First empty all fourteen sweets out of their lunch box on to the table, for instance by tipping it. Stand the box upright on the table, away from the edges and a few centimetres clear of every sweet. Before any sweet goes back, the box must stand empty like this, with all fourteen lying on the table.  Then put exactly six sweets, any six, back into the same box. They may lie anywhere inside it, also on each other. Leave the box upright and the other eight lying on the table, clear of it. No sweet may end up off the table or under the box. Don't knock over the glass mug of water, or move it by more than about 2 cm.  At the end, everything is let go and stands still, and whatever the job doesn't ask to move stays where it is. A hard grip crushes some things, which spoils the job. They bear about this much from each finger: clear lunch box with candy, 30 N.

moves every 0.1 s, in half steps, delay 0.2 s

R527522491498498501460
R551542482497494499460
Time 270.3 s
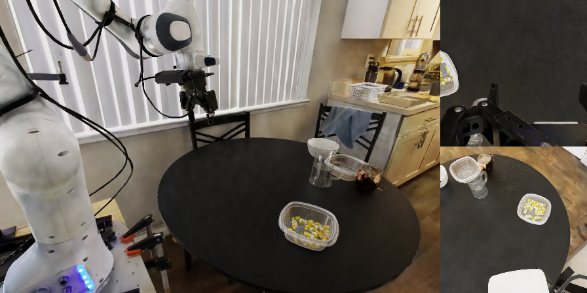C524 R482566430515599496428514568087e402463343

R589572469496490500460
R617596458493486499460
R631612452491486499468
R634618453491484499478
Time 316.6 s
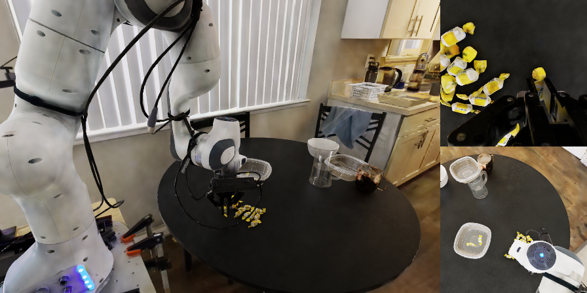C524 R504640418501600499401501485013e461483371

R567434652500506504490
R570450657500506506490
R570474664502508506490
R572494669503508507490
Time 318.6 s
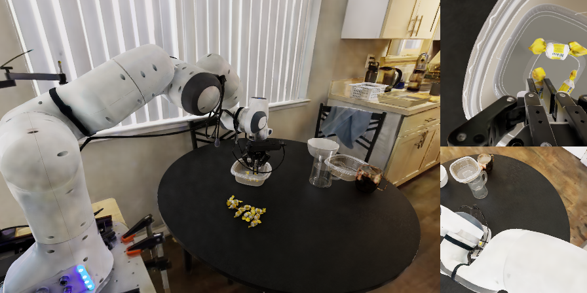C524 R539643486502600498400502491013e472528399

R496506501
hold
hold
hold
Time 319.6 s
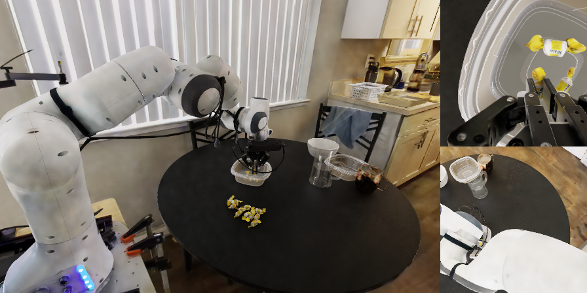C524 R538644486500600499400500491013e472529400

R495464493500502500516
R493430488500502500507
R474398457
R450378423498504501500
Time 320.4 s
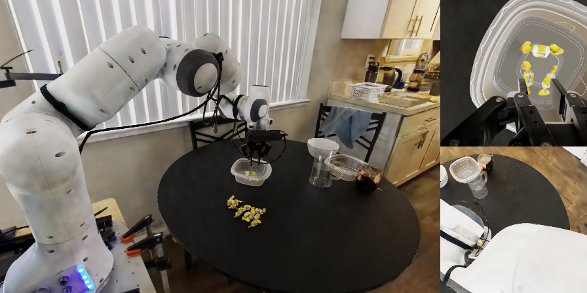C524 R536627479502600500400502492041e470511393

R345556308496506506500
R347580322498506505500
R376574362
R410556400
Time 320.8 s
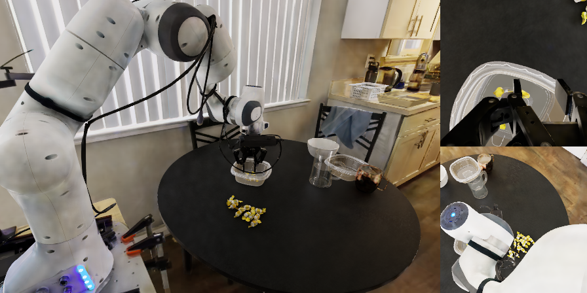C524 R525630459500600499400500494042e466496384

R443536439
R463526467501500493500
R476520484501500493500
R480522493501500493500
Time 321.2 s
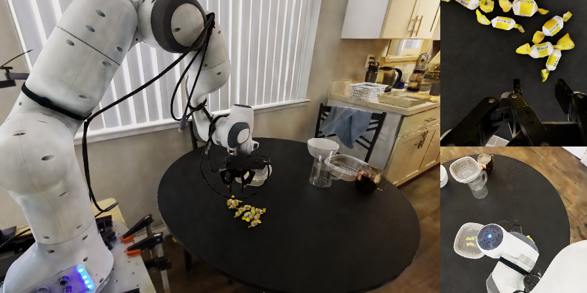C524 R513642444497600498400497496042e465493381

R481522497502500495500
R480524499502498495500
R481520501502498495500
R484514502502498495500
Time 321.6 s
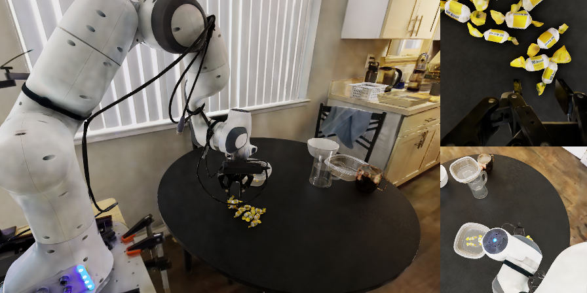C524 R511645441498600498400498497042e466493382

R484508498504498494500
R484504491504498494500
R484502493502500495500
R483500496
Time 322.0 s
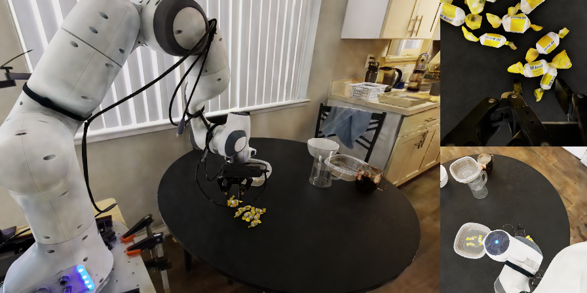C524 R511648440498600498400498496042e466494382

R486496501
R487496505502498495500
R487496505504498494500
R487496505504498494500
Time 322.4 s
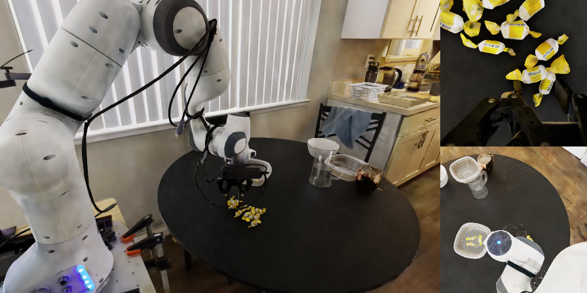C524 R511648439498600497400498497042e466494382

R486496503
R487494501
R491492499
R494492500
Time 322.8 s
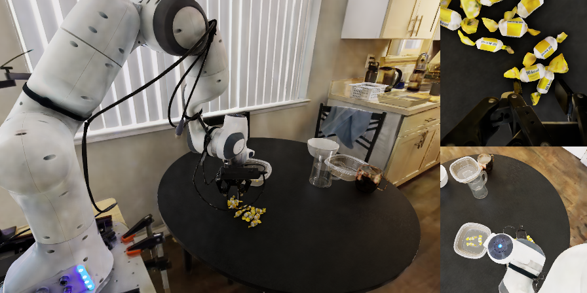C524 R510649439500600499400500496042e466494382

R498492501
R501494502
R503496501
hold
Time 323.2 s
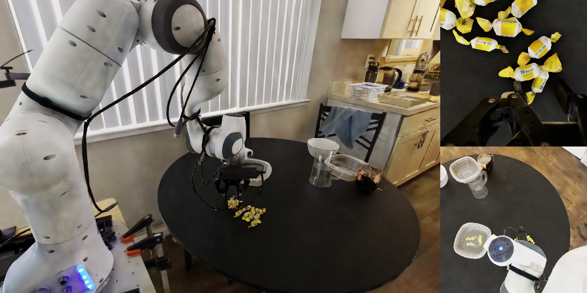C524 R509648440501600499400501496042e466493382

hold
hold
hold
R499502498499500503460
R499502498499500503460
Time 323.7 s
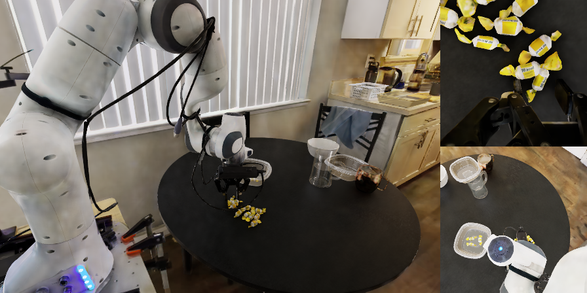C524 R509648440501600499400501496042e466493382

R499502498499500503461
R499502498499500503471
R503470501499508503481
R503438503498516501487
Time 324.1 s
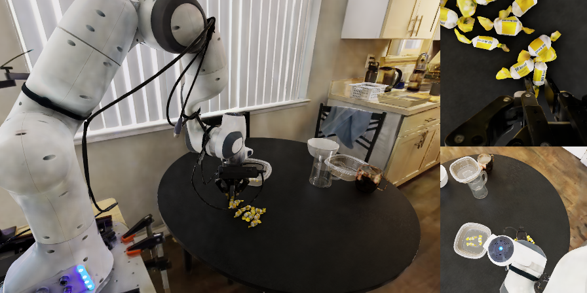C524 R509648440501600499400501496013e465493381

R520406539500526500487
R534386575500534500487
R546386609500540500490
R554396629501542502490
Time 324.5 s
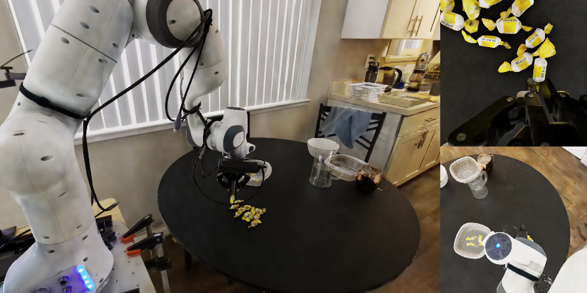C524 R511638442500600498400501506013e463490380

R561430648501542502490
R566462659501542504490
R568506660501544504490
R574544658501544504490
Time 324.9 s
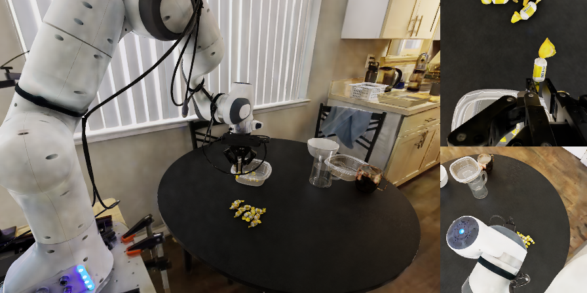C524 R518623457501600498403502523013e460489382

R560592623501532504490
R545626590501518504490
R529634555501510504490
R520624535501506502490
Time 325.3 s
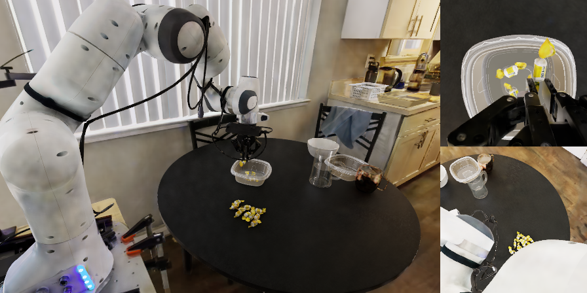C524 R526626477501600498409501541013e464502392

R517584527
R515548526
R512524525
R512512523
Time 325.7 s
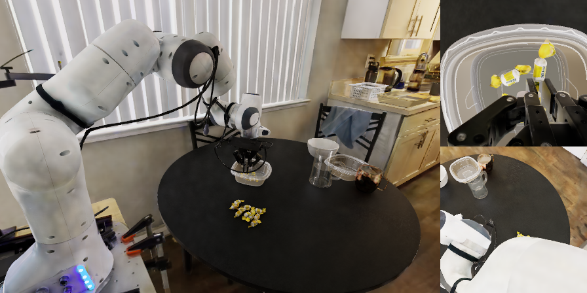C524 R527639478498600497410500543013e468512397

R510512520
R506516515
R502516510
R500514504
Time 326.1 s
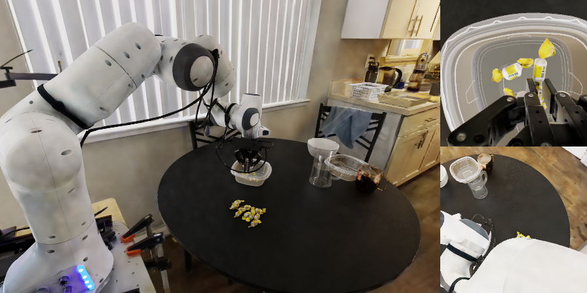C524 R529639480500600498410501543013e468514398

R501506502
hold
R501496497
R499496498
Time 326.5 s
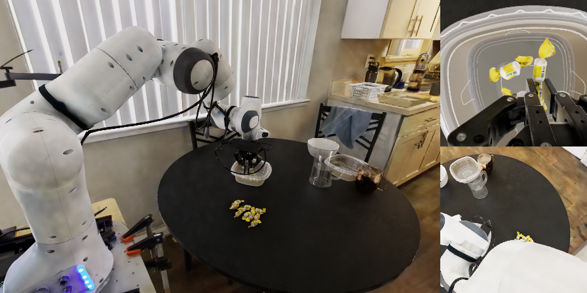C524 R529642482500600499410501544013e468516399

R497496497
R497496497
R497498497
R497498497
R497498497
R497498497
R497496497501498502514
R497496497501498502513
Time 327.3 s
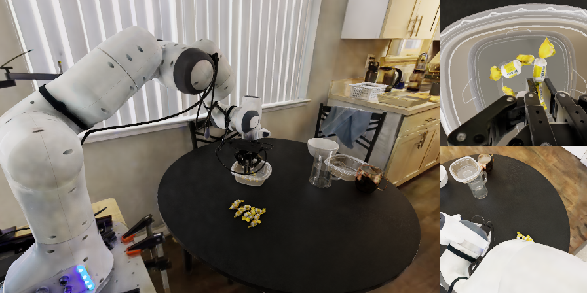C524 R529642482500600499410501544013e468516399

R495464487501504502513
R492430480501508502505
R481408436499516503500
R467396395498524501500
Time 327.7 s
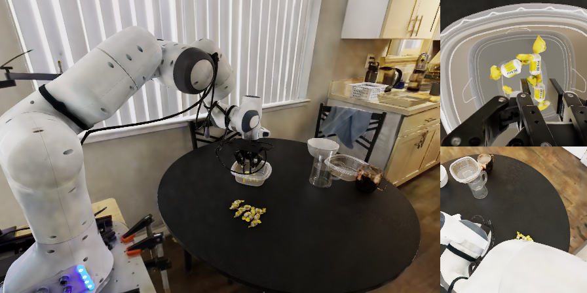C524 R530640482500600500411500545026e467513398

R450422348496528501500
R439450320496530501500
R433482305498528501500
R429500302497528499500
